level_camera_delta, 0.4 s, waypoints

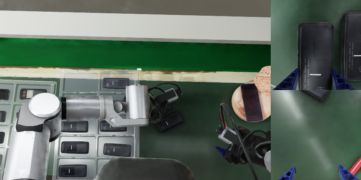R 306 1012 54, -43 87 24, 49 0 87, 57. L 82 1076 176, 32 94 15, 44 -1 -90, 47. Camera 1125, 0 97 23, 100 0 0

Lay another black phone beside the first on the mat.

R500500500500500500499 L503501500500500500489
